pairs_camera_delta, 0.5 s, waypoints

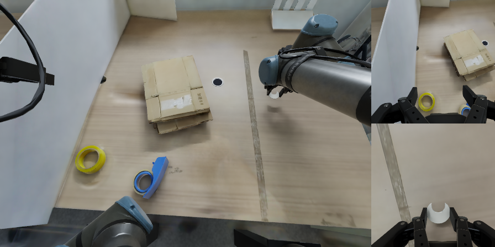R 387 -132 744, 6 43 90, 97 18 -16, 46. L -319 -92 356, 7 -4 100, 100 7 -7, 88. Camera 677, -5 -44 -89

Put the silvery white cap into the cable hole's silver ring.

R: position x=-97 y=-53 z=+38 rotation rx=+2.1 ry=+15.5 rz=+32.3 grip=-2
